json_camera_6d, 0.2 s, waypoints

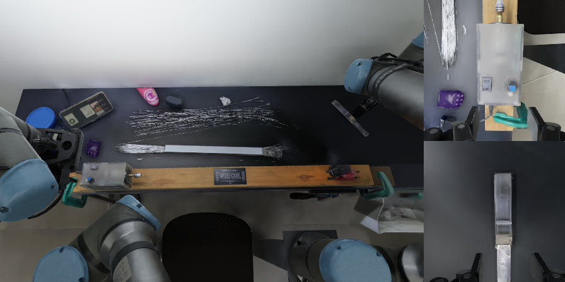R 516 -102 812, 2 40 92, 82 -52 21, 52. L -352 72 599, -1 36 93, 2 93 -36, 54. Camera 775, 1 -37 -93
{"right": {"position": [0.516, -0.102, 0.812], "rotation": [-0.565, -0.752, 0.339, 0.825, -0.525, 0.211], "gripper": 0.052}, "left": {"position": [-0.352, 0.072, 0.599], "rotation": [1.000, -0.014, 0.020, 0.021, 0.932, -0.363], "gripper": 0.054}}

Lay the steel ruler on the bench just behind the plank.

{"right": {"position": [0.515, -0.098, 0.824], "rotation": [-0.572, -0.752, 0.328, 0.820, -0.530, 0.215], "gripper": 0.052}, "left": {"position": [-0.352, 0.071, 0.599], "rotation": [1.000, -0.015, 0.020, 0.022, 0.932, -0.363], "gripper": 0.054}}
